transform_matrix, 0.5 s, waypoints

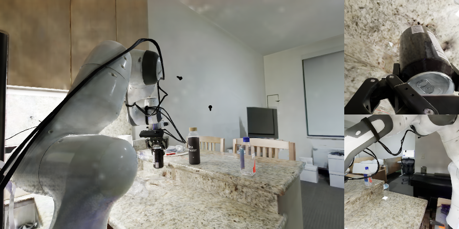R 582 447 362, 22 13 -97, -50 87 0, 67. Camera -87 -350 569, 71 70 3, 70 -71 -4
matrix: -0.836 -0.500 0.224 0.582 -0.482 0.866 0.135 0.447 -0.261 0.005 -0.965 0.362; gripper: 0.067

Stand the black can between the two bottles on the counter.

matrix: -0.857 -0.459 0.233 0.672 -0.443 0.888 0.121 0.262 -0.262 0.000 -0.965 0.409; gripper: 0.027
